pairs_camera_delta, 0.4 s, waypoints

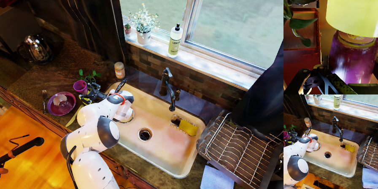R -373 -40 1116, -88 -48 -6, -39 78 -49, 71. Camera 1074, 0 -55 -84

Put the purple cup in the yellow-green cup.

position x=+1 y=+4 z=+5 rotation rx=-1.4 ry=-0.2 rz=-0.6 grip=-40
